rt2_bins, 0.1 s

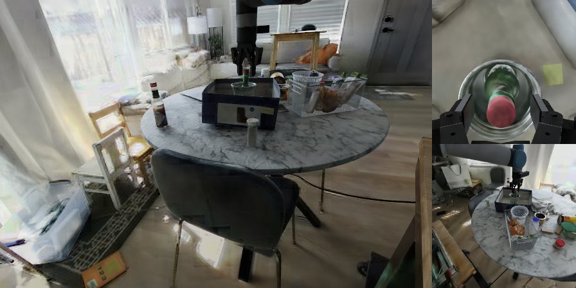R 733 -143 175, 0 0 -100, -99 13 0, 52. Camera 277 586 334, 58 -66 -49, -77 -63 -7

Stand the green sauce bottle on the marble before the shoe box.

0 128 128 127 128 128 128 99
